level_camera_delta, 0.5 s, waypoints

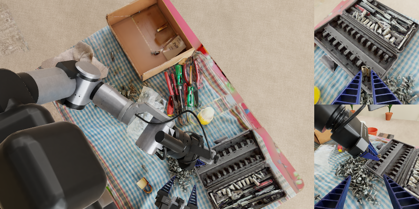R 90 1173 -24, 38 37 85, 91 0 -41, 71. L 164 1206 52, 63 73 -28, -41 0 -91, 21. Camera 1274, 0 98 20, 100 0 0

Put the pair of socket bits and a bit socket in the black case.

R500499499500500500501 L508516496500500501479
